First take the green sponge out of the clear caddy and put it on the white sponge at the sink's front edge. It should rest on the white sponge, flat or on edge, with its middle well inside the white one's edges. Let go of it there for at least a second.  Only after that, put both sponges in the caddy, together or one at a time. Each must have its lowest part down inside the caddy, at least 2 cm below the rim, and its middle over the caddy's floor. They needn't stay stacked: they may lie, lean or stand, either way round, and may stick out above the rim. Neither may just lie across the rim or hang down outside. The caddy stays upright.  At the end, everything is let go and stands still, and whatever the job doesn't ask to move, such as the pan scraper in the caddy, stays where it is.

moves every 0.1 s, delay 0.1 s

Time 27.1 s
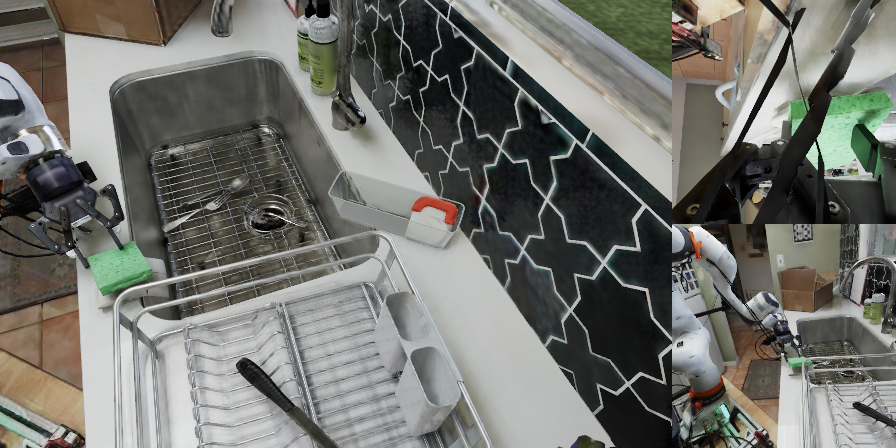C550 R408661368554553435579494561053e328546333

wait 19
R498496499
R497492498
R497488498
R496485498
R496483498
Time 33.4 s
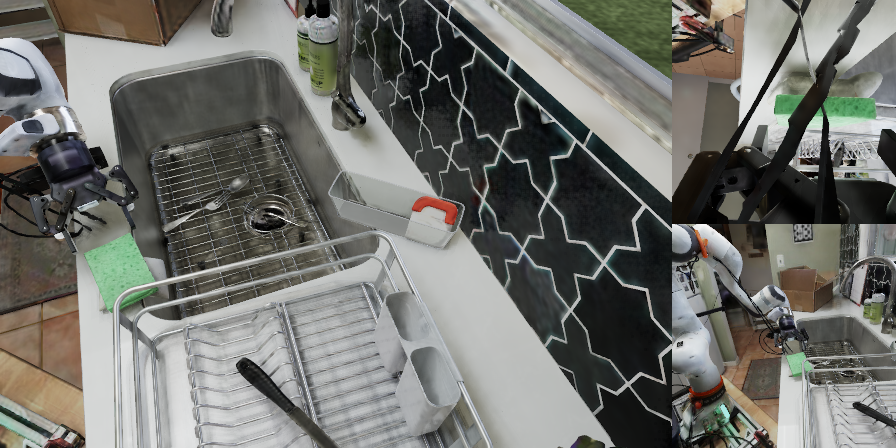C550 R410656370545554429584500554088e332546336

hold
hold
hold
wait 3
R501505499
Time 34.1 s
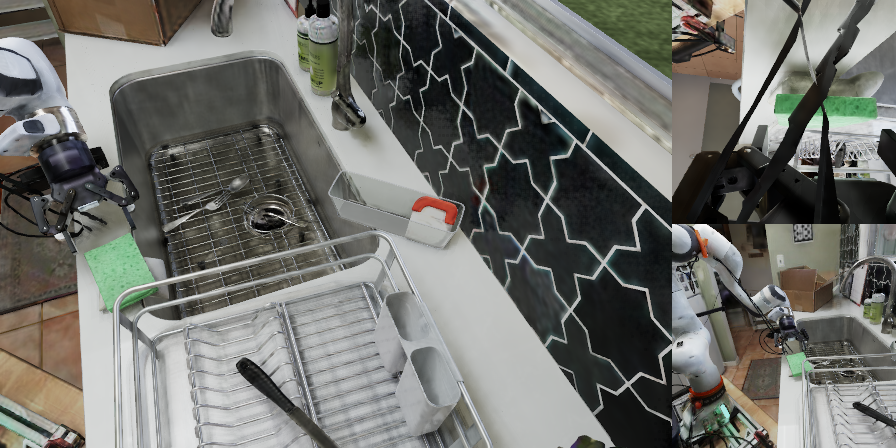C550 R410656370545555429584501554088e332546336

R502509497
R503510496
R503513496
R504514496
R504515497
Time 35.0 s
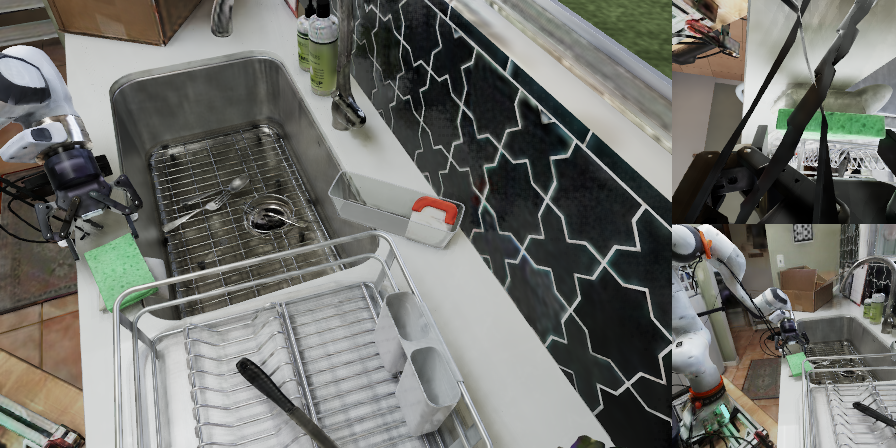C550 R411659369542555428585504553088e334546337

R503504501502498496482
R503504501502498496467
R503504501502498496478
R503504501502498496485
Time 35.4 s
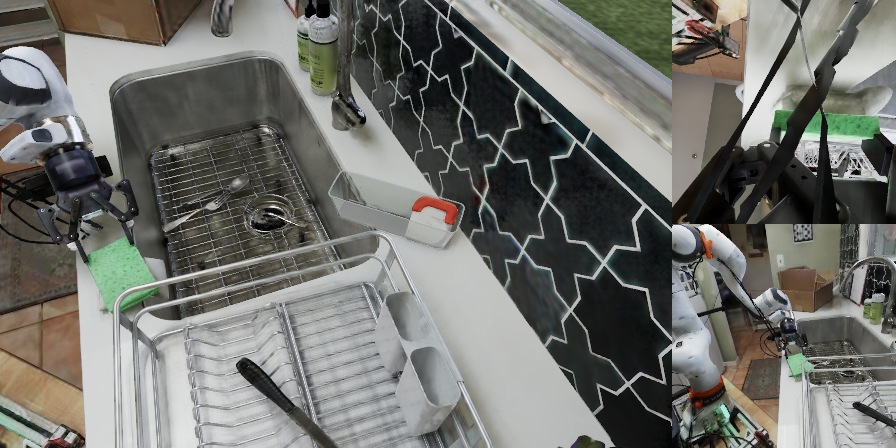C550 R411660369542555428585504553068e335546337

R503504501502498496485
R502503500501498497485
R501503499
hold
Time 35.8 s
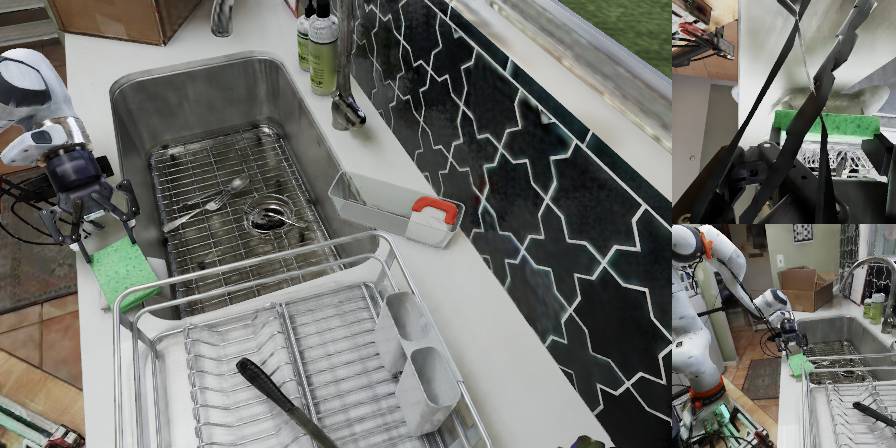C550 R411660369544555429584501554068e335546337

hold
hold
hold
hold
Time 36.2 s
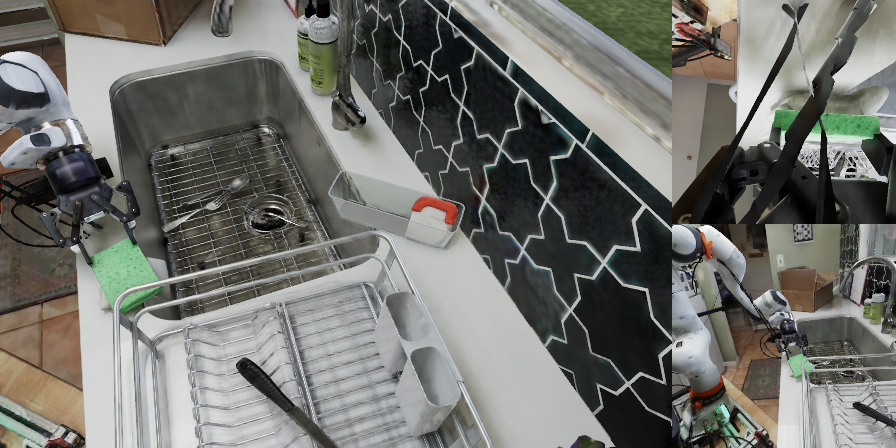C550 R412661369546554430584500555068e334546337

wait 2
R502485500500498501490
R505471501500496502490
R515459504500489506490
R523451506499483509490
R529456507499478511490
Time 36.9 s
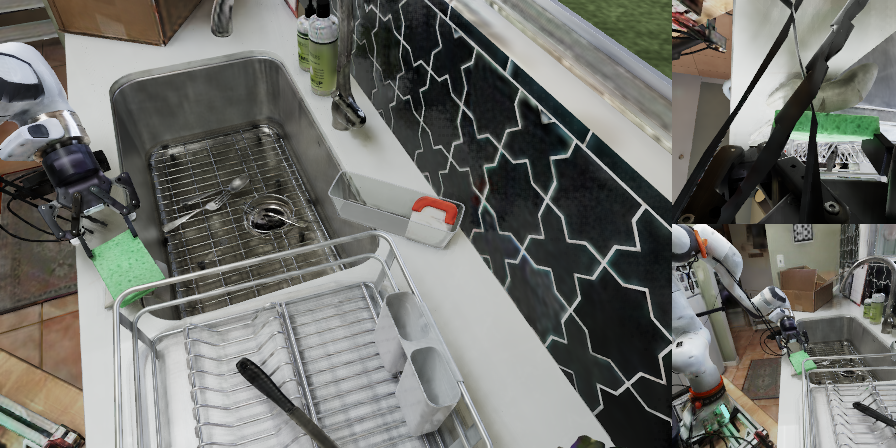C550 R414655370548556432581502559068e331546334

R532463507498476512490
R532473506497475512490
R532480505497475512490
R533484506497475512490
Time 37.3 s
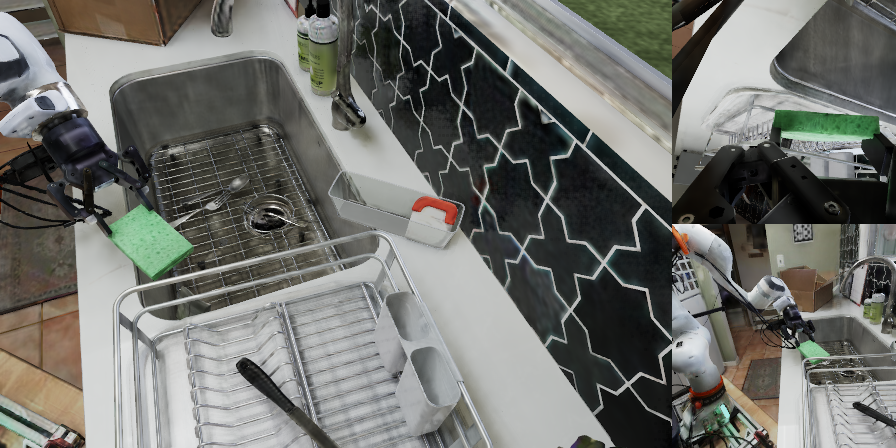C550 R423645374556562445564510576068e324545327

R534485506496475512490
R534484506496475512490
R535483506496475512490
R536483506496475511490
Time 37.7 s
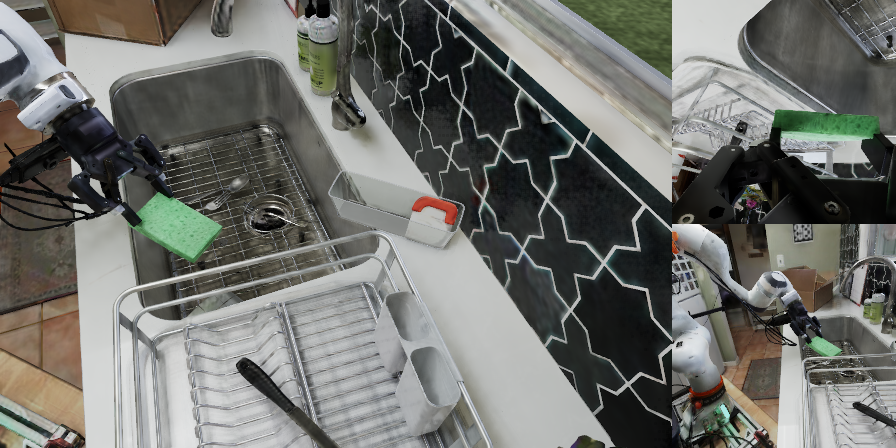C550 R433642377560569459542517589068e322545323

R537482506496475511490
R539481507496475511490
R540481508496476511490
R539482509497476512490
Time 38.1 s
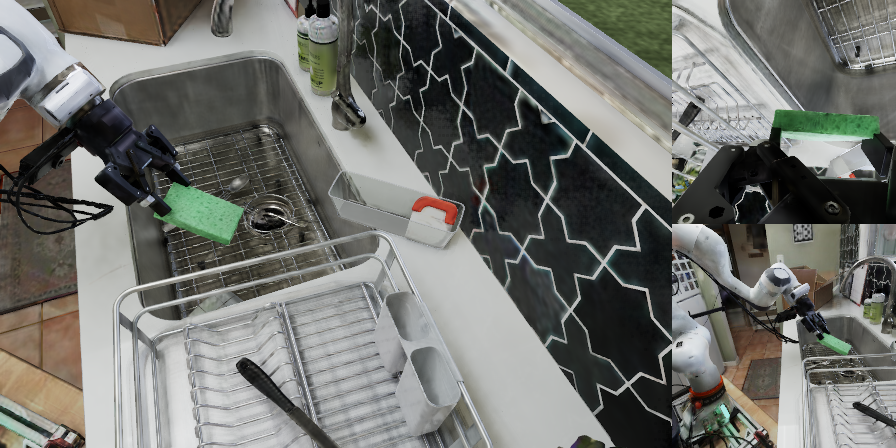C550 R442639380561575474515521597068e323545320

R539484510497476512490
R540486512496476513490
R541489514496476513490
R542490516496476513490
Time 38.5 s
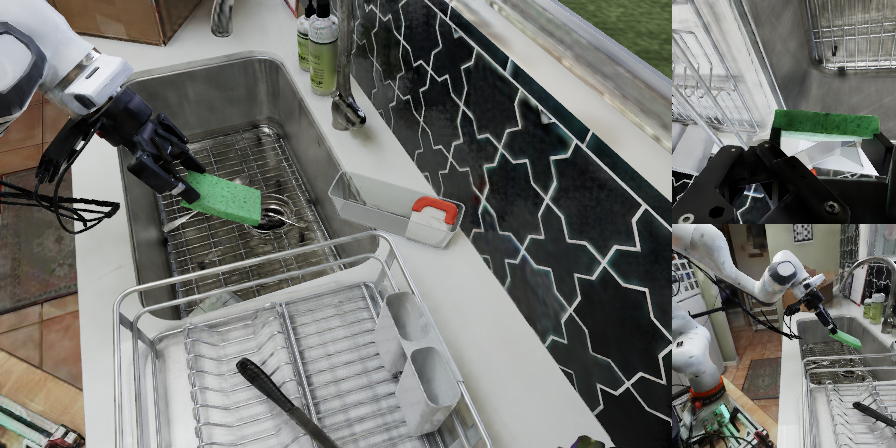C550 R451633381558581489488522597068e326545318

R543491517496476513490
R545492516496475512490
R546492516496475512490
R548492516496475512490
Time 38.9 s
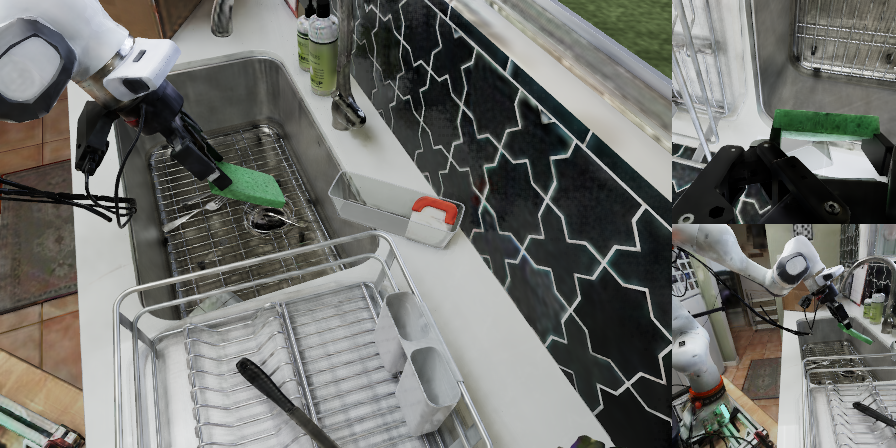C550 R460629384549587501463520591068e333545320

R549493516496475512490
R550495515495475513490
R551496515495474513490
R555498514495474513490
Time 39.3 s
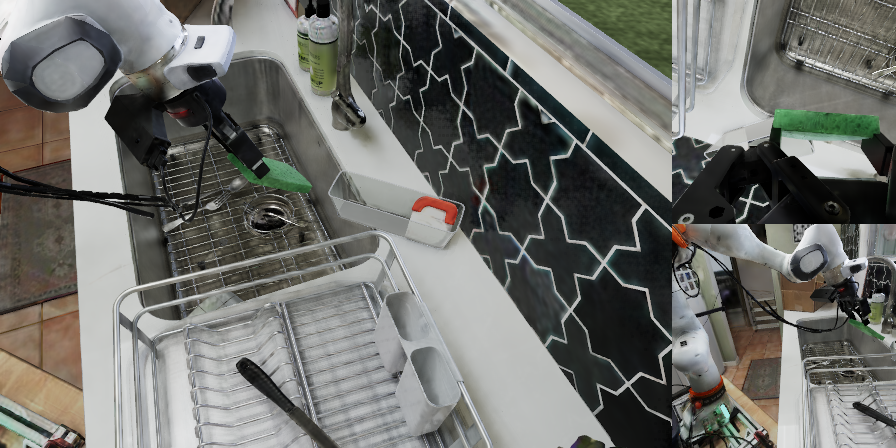C550 R471626387538592511440515579068e342546326

R558500514495474513490
R547502512496481510490
R549505510496482509490
R549508509497482509490
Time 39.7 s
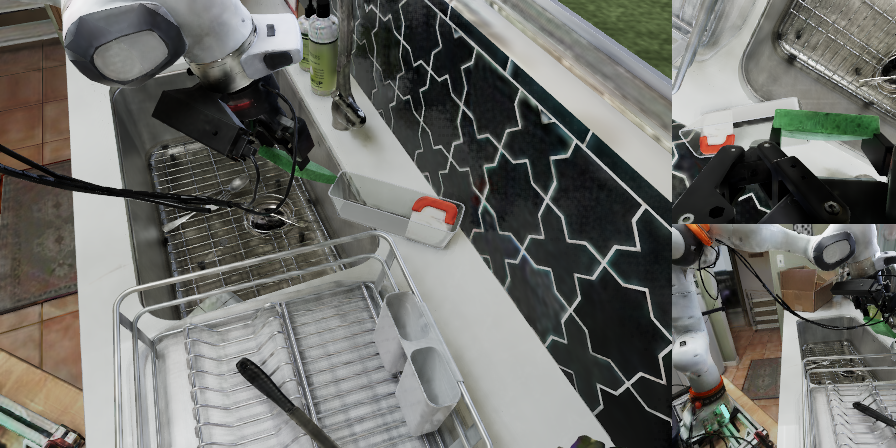C550 R484624388526595516424511564068e355550336

R548507508497482509490
R547508506498484508490
R542510507498487508490
R536511508499489507490
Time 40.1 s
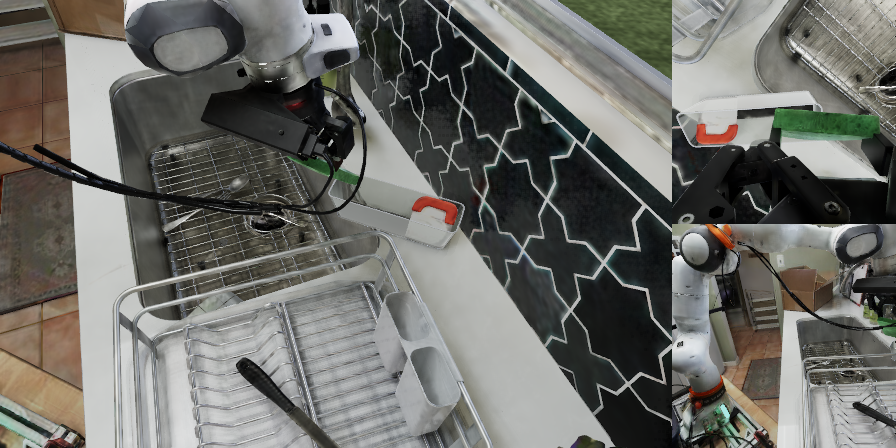C550 R495625387518597517415507552068e367557343

R530510509500490506490
R525509509500491505490
R520508509501492505490
R517508508501493505490
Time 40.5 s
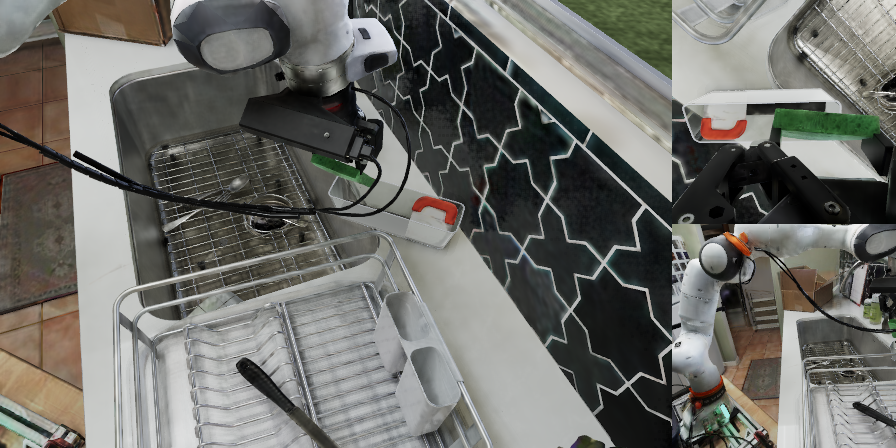C550 R503626386514598516412505546068e377564346

R515508508501494505490
R514508507501494504490
R513508507501494504490
R510508507501494504490
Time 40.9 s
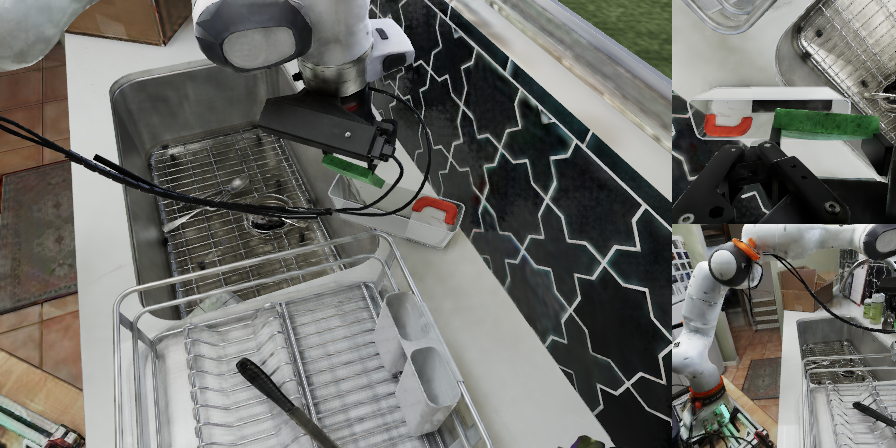C550 R507626386512598516410504544068e382569346

R507508507502495504490
R504508507502496504490
R502507507502496504490
R501507507502496503490
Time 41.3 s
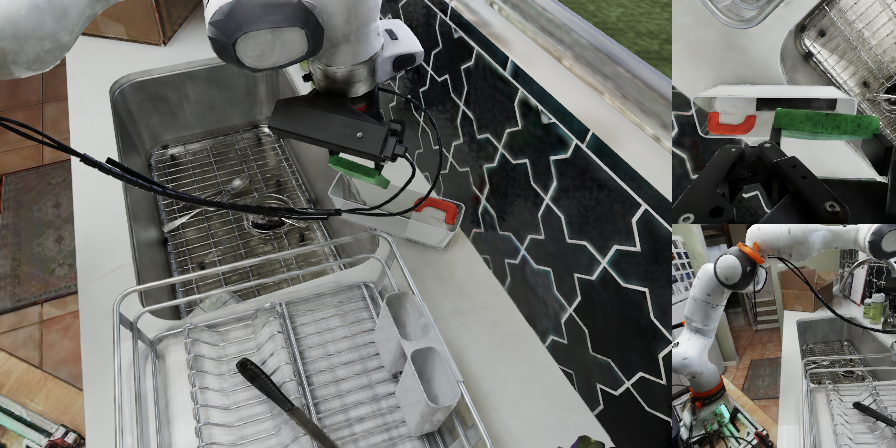C550 R509627386511598516409503542068e385572347

R500507507502497503490
R501506506502497502490
R502502504
R502499502
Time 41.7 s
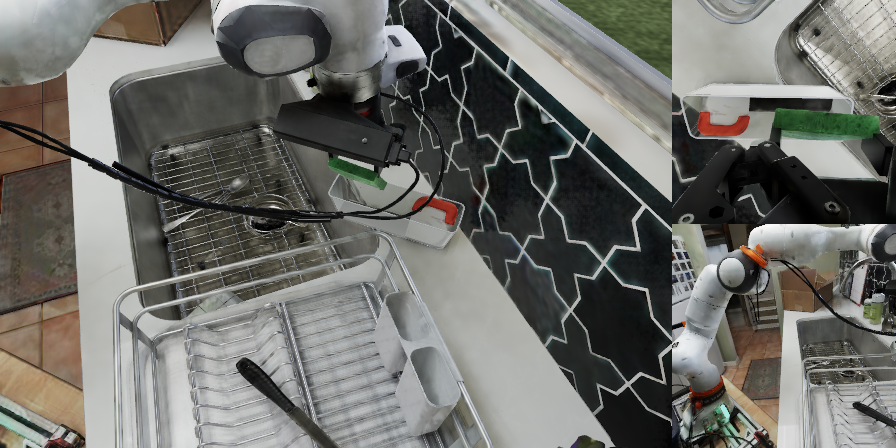C550 R508629388508598518408500540068e387574347

R501497501
R500497501
R499498501
hold
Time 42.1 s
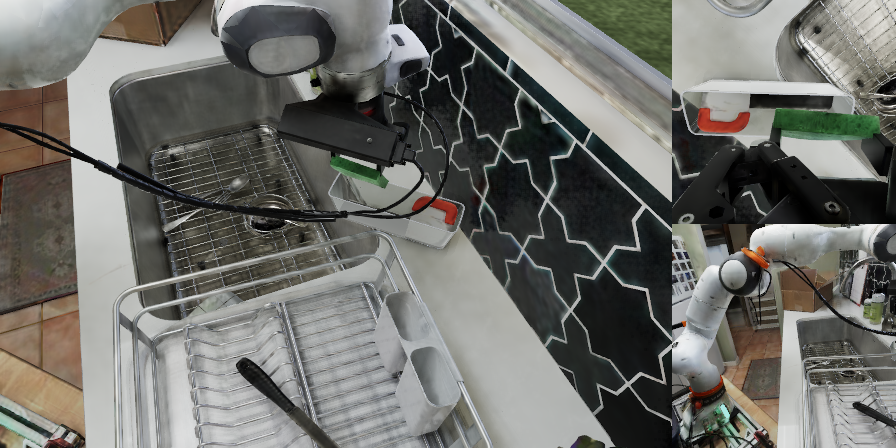C550 R509628388508598518408500539068e388575347

hold
hold
hold
hold
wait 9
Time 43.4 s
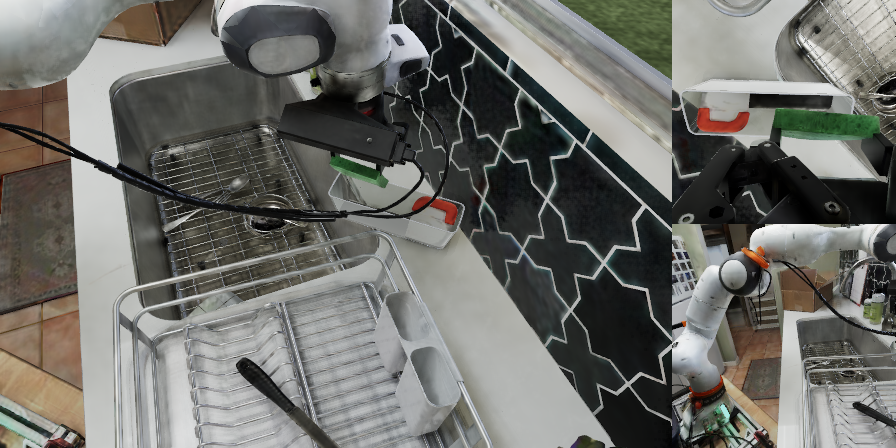C550 R509629388508598518408500539068e388575347

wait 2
R502512505498500501490
R504524510497500501490
R507532513496500501490
R508528510496500501490
R511525507495501500490
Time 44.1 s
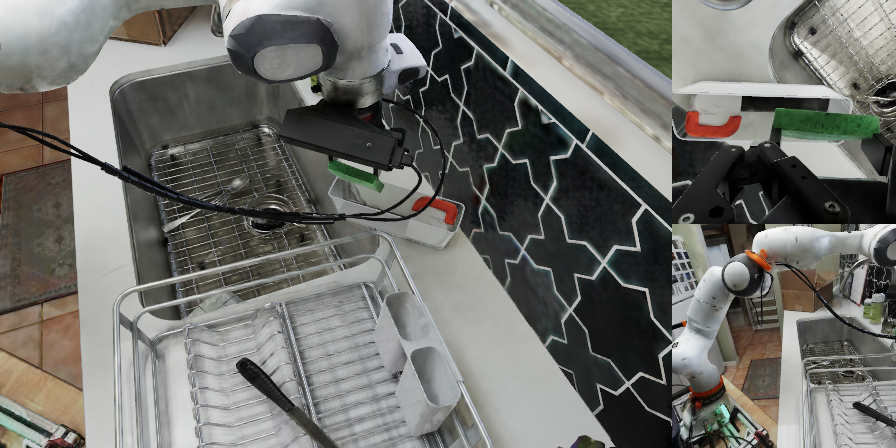C550 R508634390505598517407498538068e389577348

R512520505495501499490
R513517504495501499490
R513515503495501498490
R512513503495501498490
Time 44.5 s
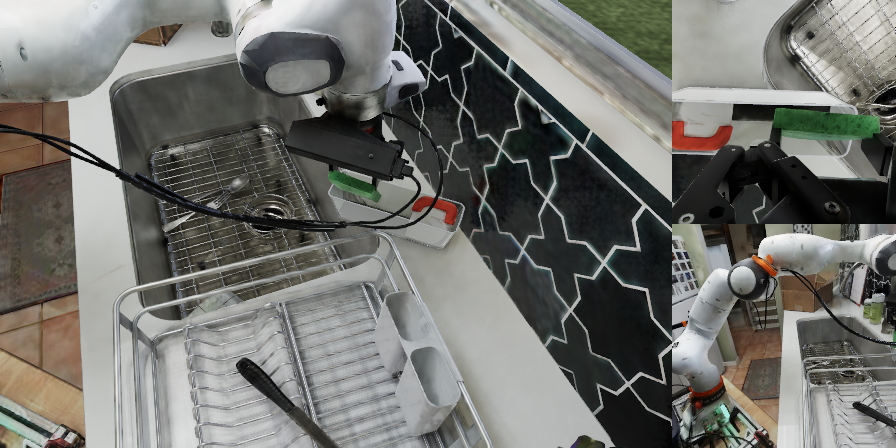C550 R508641392503599515407497538068e391580350

R511512503495501498490
R511511503496501498490
R511511503496501499490
R511511502496501499490
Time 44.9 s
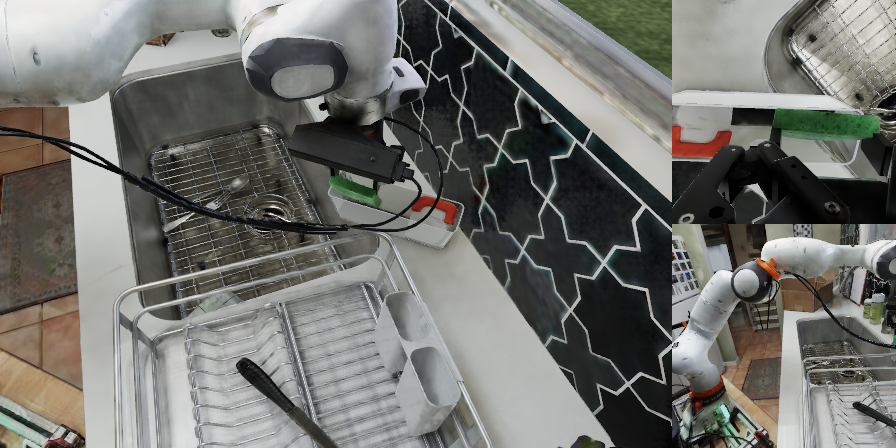C550 R509644393503599513407498538068e392582351

R511509502496501499490
R509506501496501499490
R508503500497501499490
R507501499497501499490
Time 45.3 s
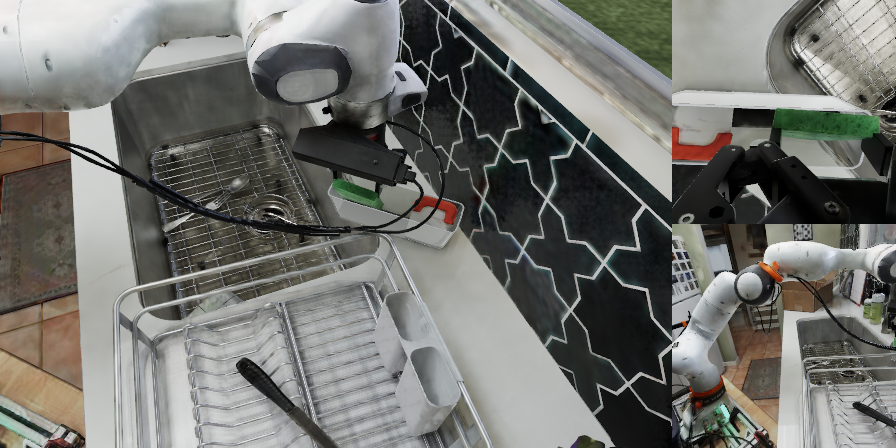C550 R510646394503599511407498538068e393584351

R506500499497501499490
R506500499497501499490
R506500500
R506498500
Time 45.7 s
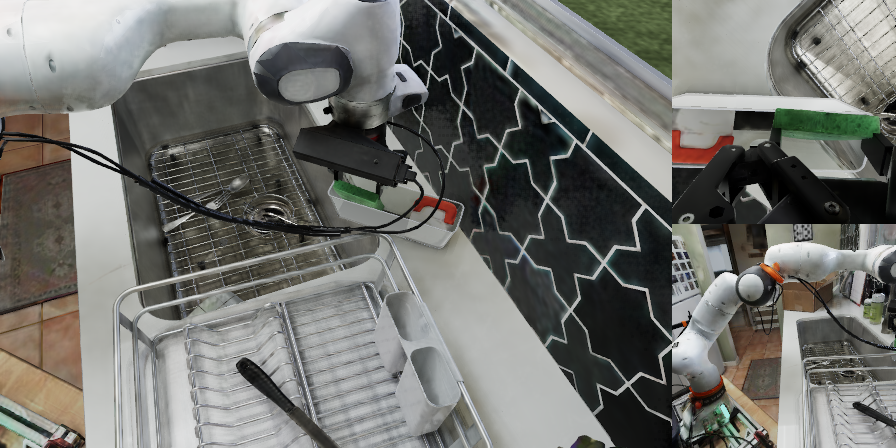C550 R510647393503600509408499538067e393585352

R505498500
R503498499
R502498499
R500499500
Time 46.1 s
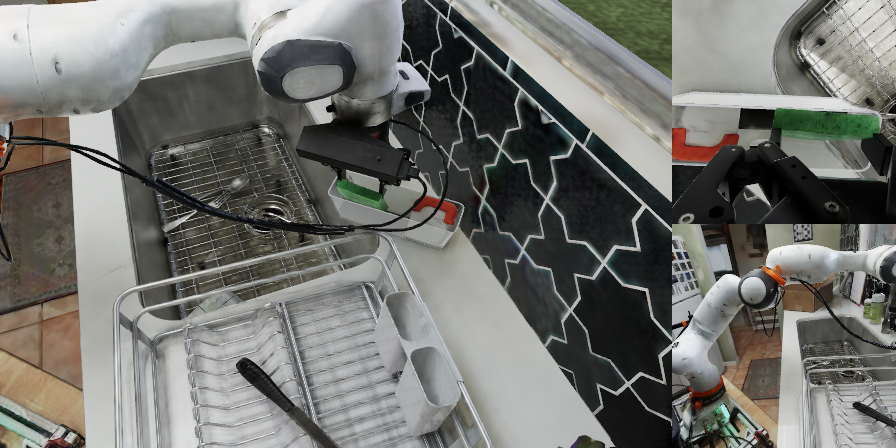C550 R511647393504600508408500539067e395587352

hold
R498499501
R498499501
R498499501
R498499500
R498499500
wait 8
R498499500500500500521
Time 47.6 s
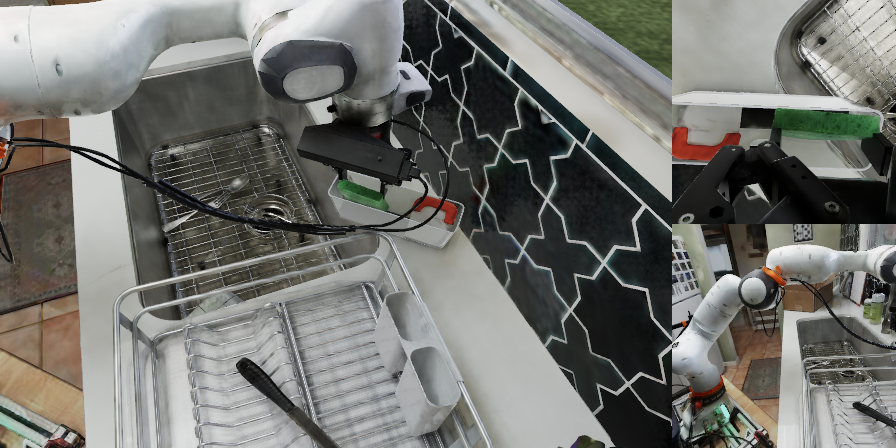C550 R512647393504600509408500539067e395587352

R498500500500500500521
R498500500500500500521
R499501499500500500513
hold
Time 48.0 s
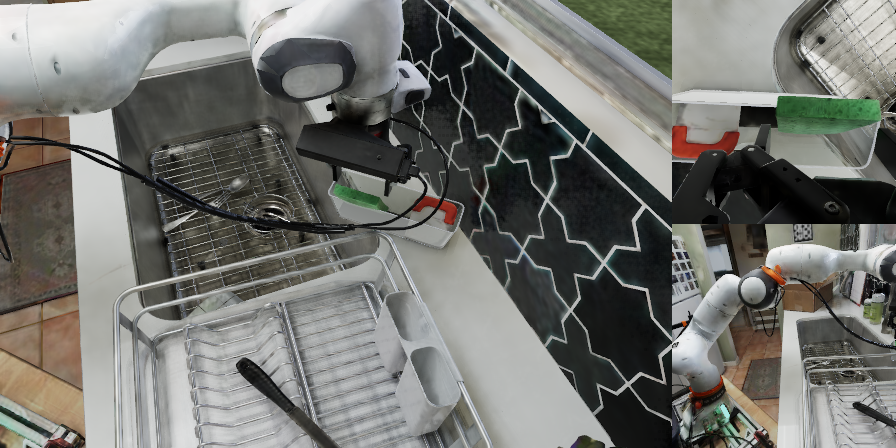C550 R511646394504600509408500538086e395587352

hold
hold
hold
R502500500
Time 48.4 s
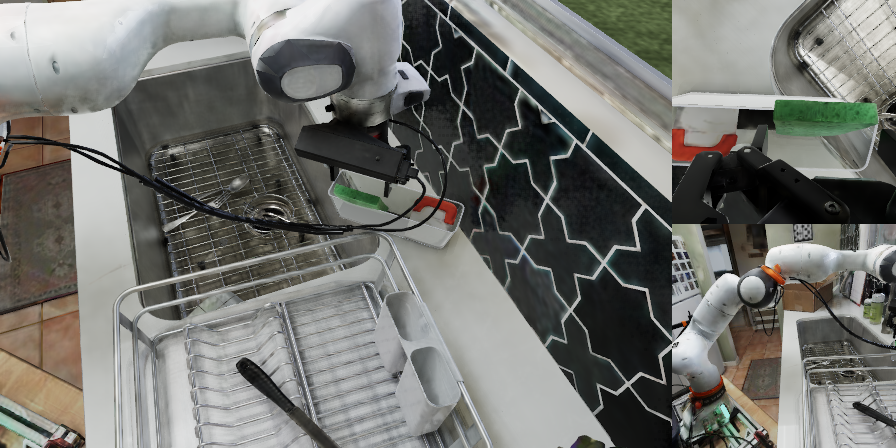C550 R511646393503600509408499539088e394586352

R502500500
R502500500
hold
R500487498502500499500
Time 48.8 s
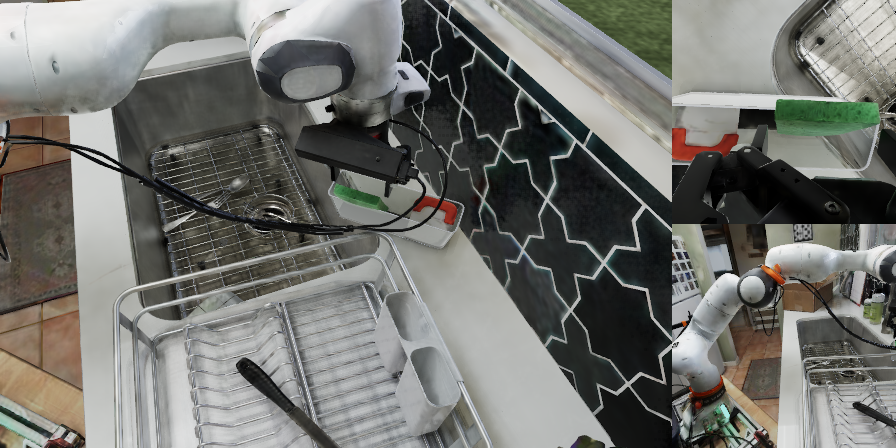C550 R511646393504600509408500539088e394586351

R499474496504500498500
R485461496506500498500
R472453495507501498500
R457464499506501500500
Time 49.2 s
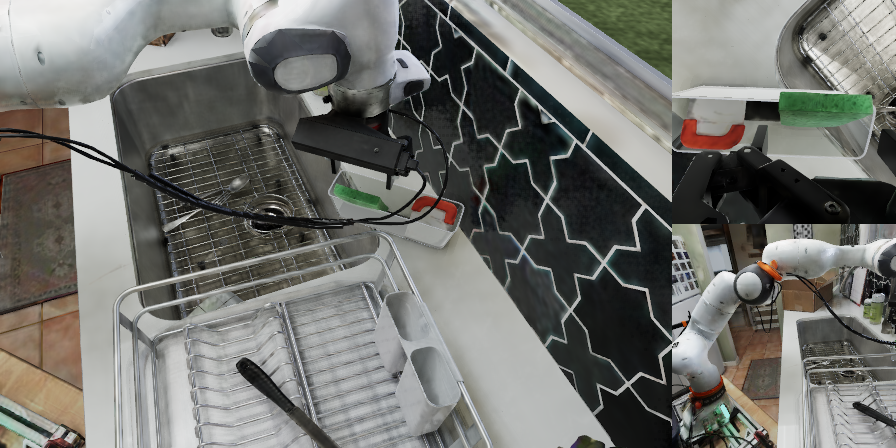C550 R511640393507599511408502540088e391582351

R446479503504502502500
R441493506501502503500
R455502503500502503500
R456506502498504502500
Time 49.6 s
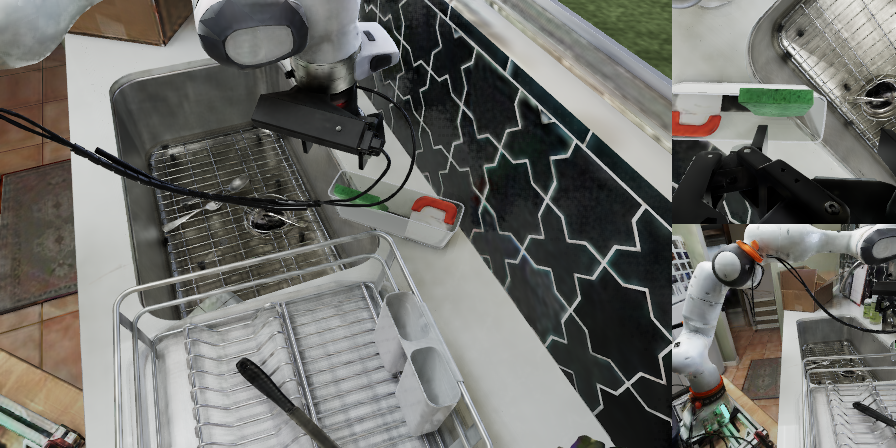C550 R498632394506599514408500540088e380568348

R457507500498505502500
R453507500497507502500
R465504499498506502500
R466507498497507502500
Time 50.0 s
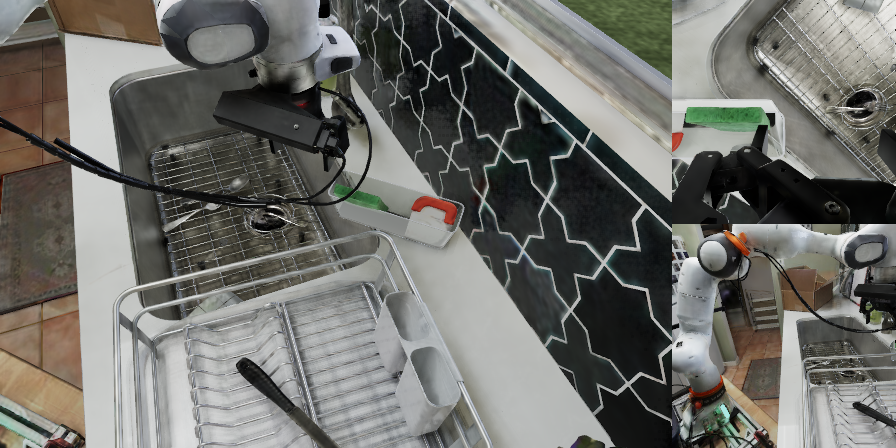C550 R486634396504599511409498542088e371561347

R467513496496509503500
R464519496494511504500
R474514497496509502500
R478518497495510503500
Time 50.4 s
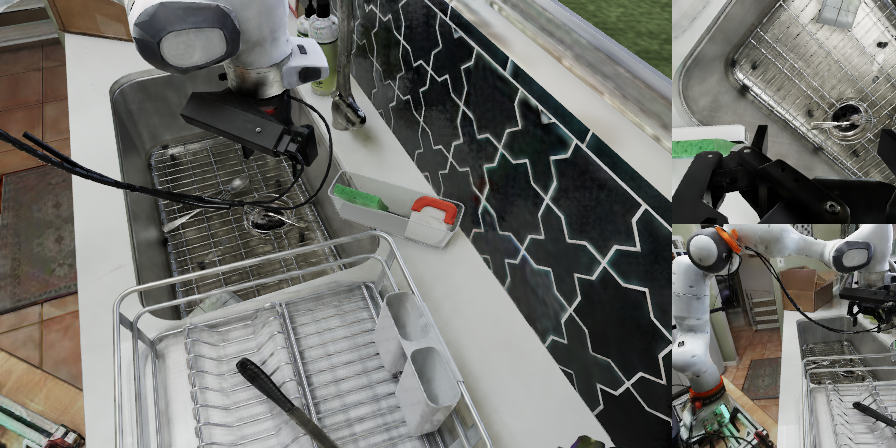C550 R474639396500600506412497548088e365557345

R480522495494512503500
R479527494492514504500
R481533494491515505500
R483536494491516505500
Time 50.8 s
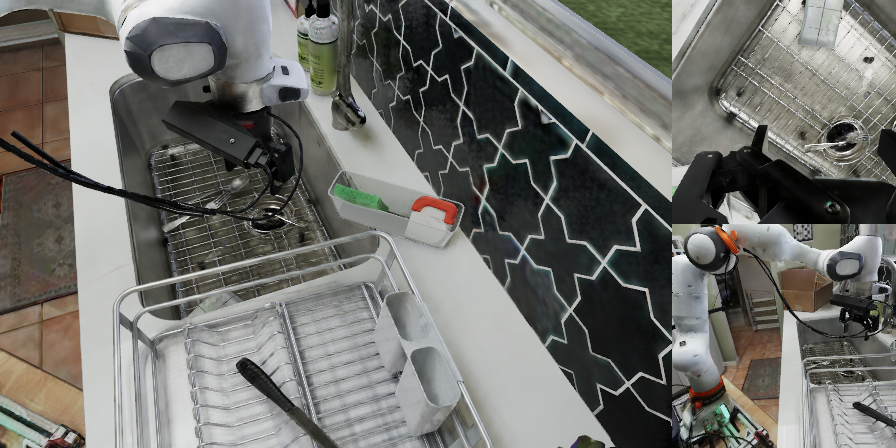C550 R465648395495600500417496556088e362555346

R488535494491515505500
R491537494490515505500
R493538494490515505500
R494537495490515505500
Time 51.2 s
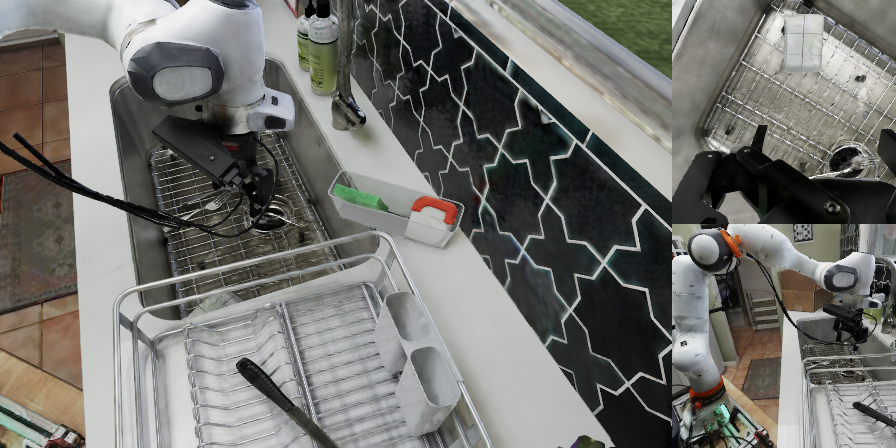C550 R457659394488599493425496566088e363556348

R500526496492512504500
R502521497493510504500
R503517497493509503500
R503514498494509503500
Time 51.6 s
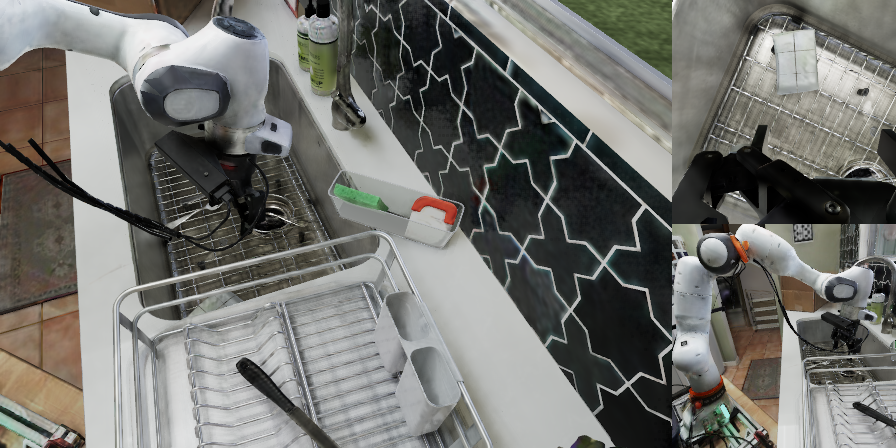C550 R453668392482598487432497573088e365559351

R503513499494509503500
R504511499495508502500
R505509499495507502500
R506508500496506502500
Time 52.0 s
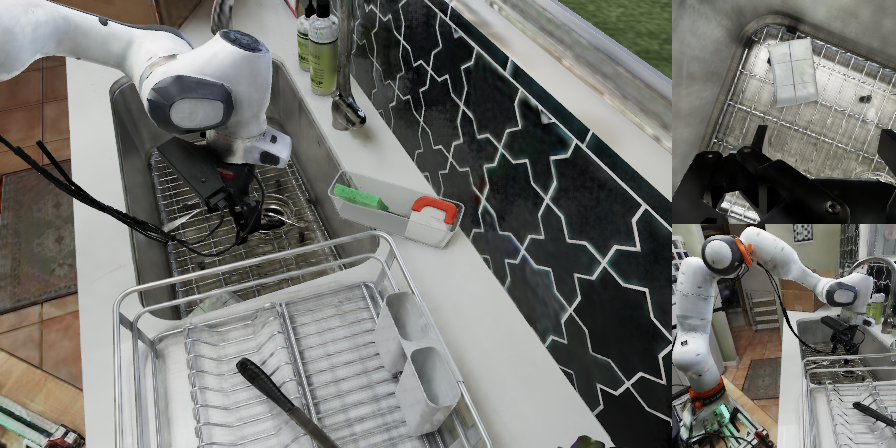C550 R451673392479596484436498576088e366560353

R506507500496506502500
R506507500496506502500
R507506501497506502500
R508503501497505501500
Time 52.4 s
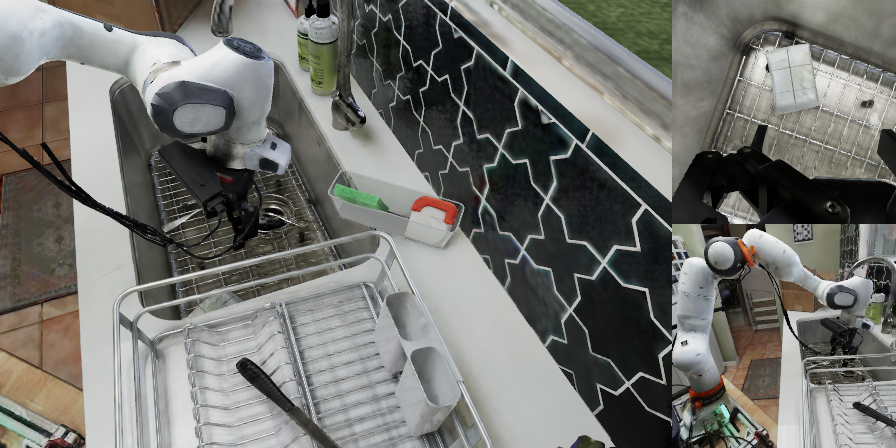C550 R450676391477596483438499578088e367561354

R509501502498505501500
R510499503498504501500
R510499503498504501500
R510498503498504501500
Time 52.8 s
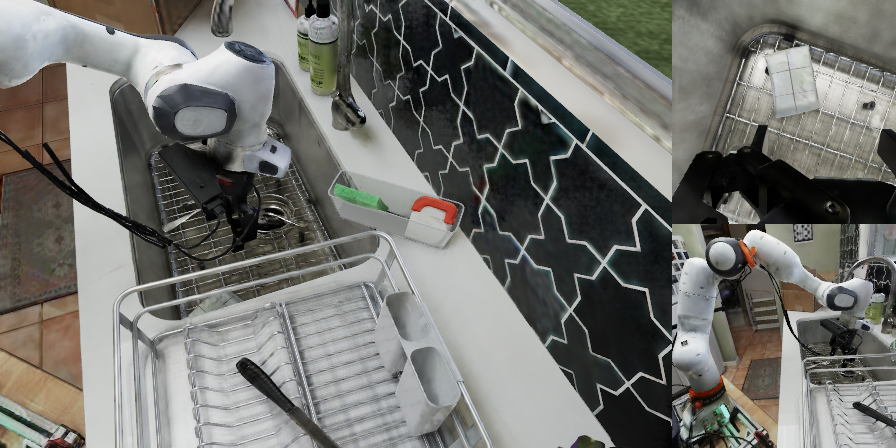C550 R449677391476595482439500579088e368562354

R511498504499503500500
R511498506
R509497507
R505497506
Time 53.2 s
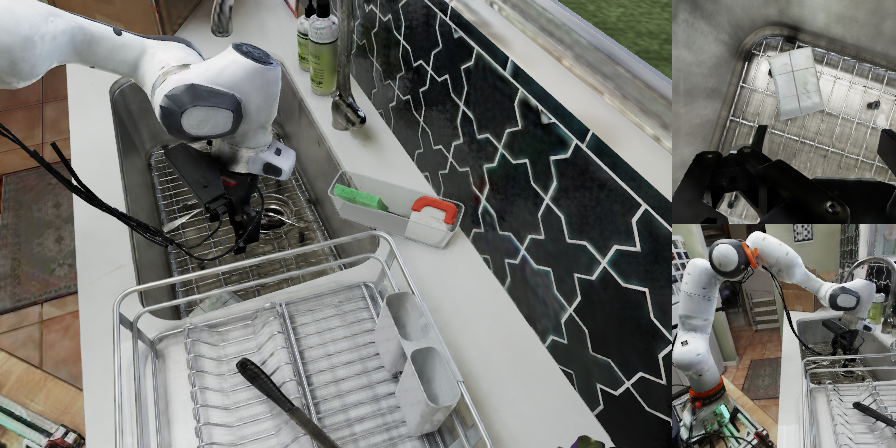C550 R451677390475595481441501580088e369563355

R502497504
R500498501
hold
hold
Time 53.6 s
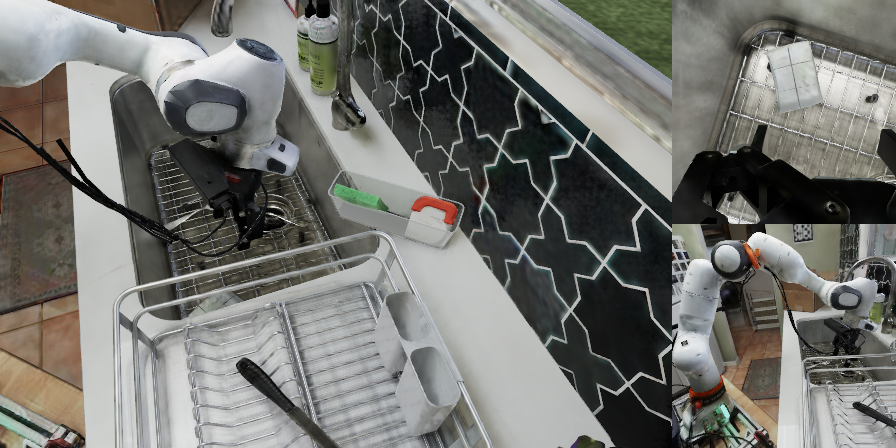C550 R452676392475595481441501581088e369564356

hold
hold
hold
hold
R498500499
R498500499
R498500499
R498500499
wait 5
R497509497499498501500
R494519494498495503500
R491533490496492505500
R490543488494490506500
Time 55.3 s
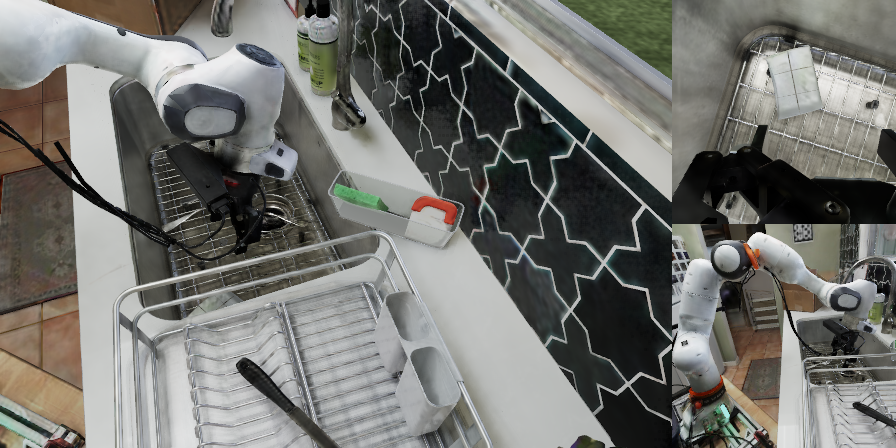C550 R450678390473594480440500580088e370564356

R494546489493489505500
R496550488492488505500
R498549487492488505500
R499546487493488504500
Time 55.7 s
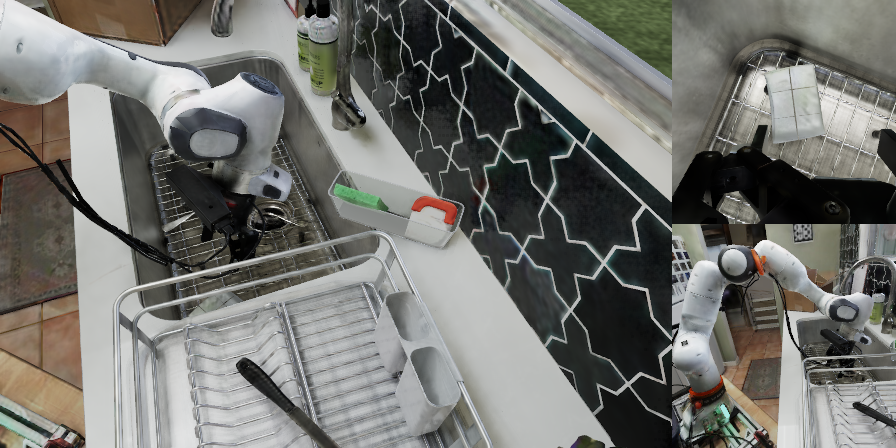C550 R445689387468591473434499575088e372568359

R503535491494490503500
R504530492495491502500
R505526493496492502500
R506524494496492501500
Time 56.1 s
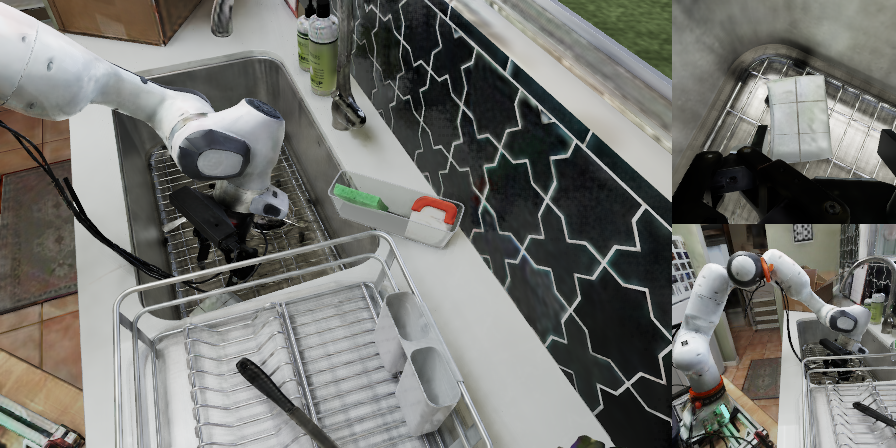C550 R442699384466588467429499570088e375572363

R506522495496493501500
R506521496496493501500
R507519497497494501500
R508518497497494500500
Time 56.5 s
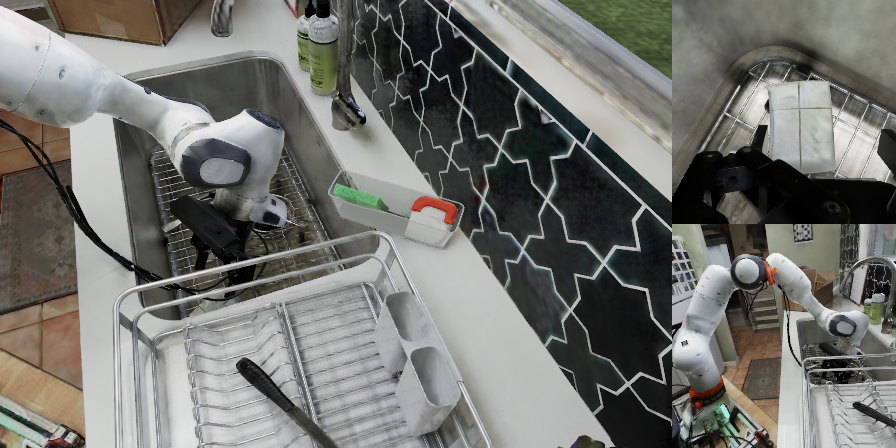C550 R440703382465586464426499568088e376574364

R509517497497494500500
R509516498497494500500
R509515498497494500500
R510513499498495500500
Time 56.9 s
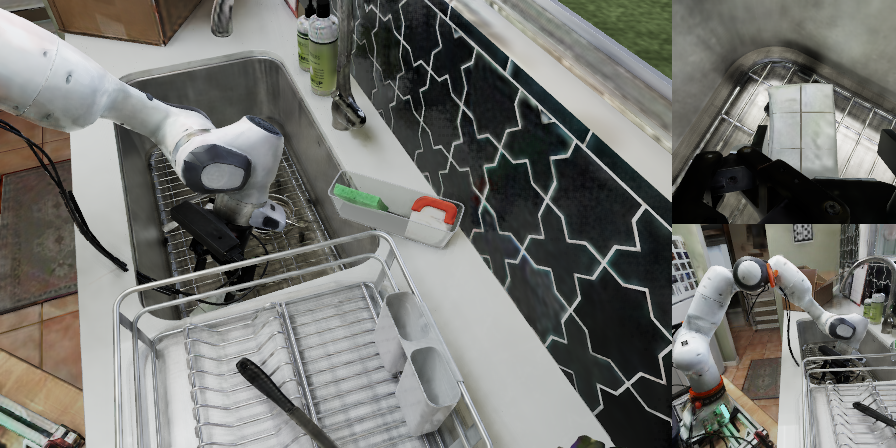C550 R439706381465585462425499566088e377576365

R511511500498496499500
R512509501498496499500
R512508501498496499500
R512507501498496499500
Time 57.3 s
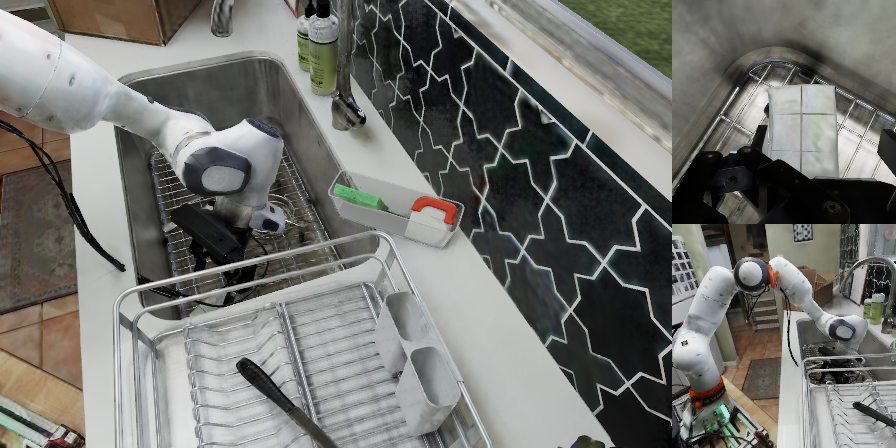C550 R439707381465585461424498565088e377576366

R512507501498496499500
R510507502499497499500
R507506501
R504504500
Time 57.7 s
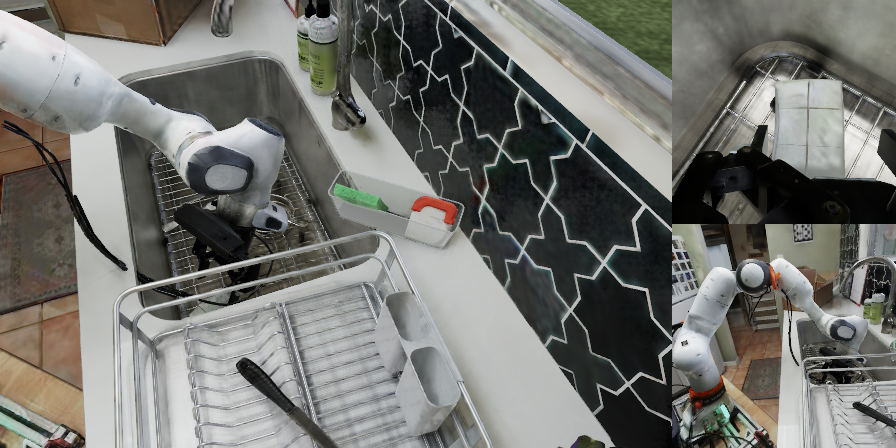C550 R441709381467585459422500563088e378578366

R502501500
hold
R500498499
R499498499
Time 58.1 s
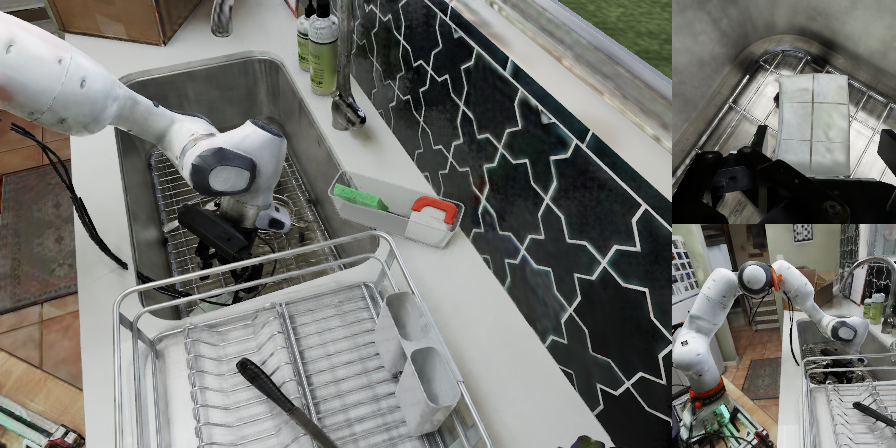C550 R442710381467585458422501562088e379579367

R498498499
R498498500
R498498500
R498498500
R498498500
R498498500
R498498500
R498498500
R498498499
R498498499
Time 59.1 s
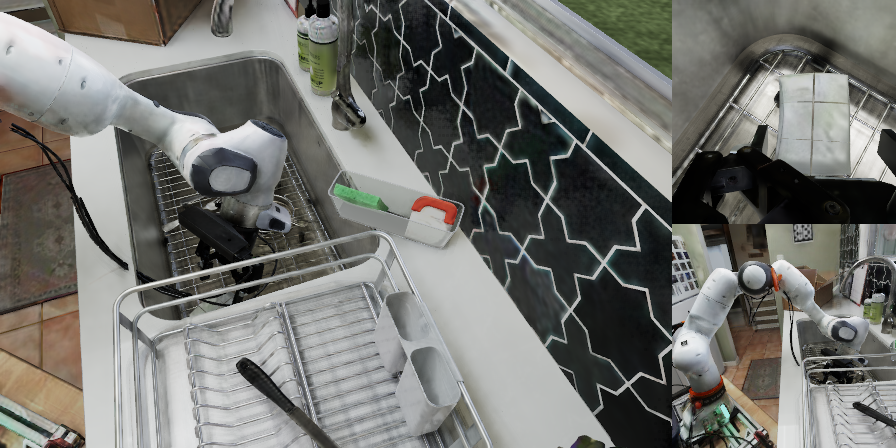C550 R443710381467585459422500563088e379579367

R498499499
R497499499
R497500498
R498500499
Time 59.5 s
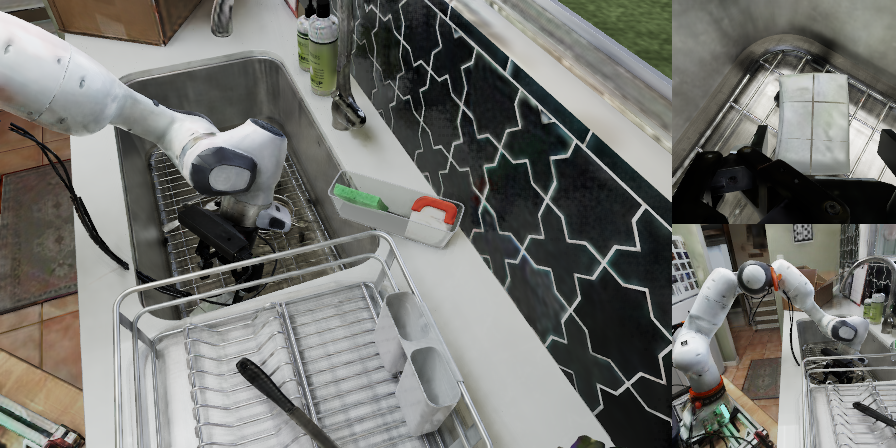C550 R442709381467585459422500563088e379579367

hold
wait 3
R498509497
R496518494499500501500
R496518494
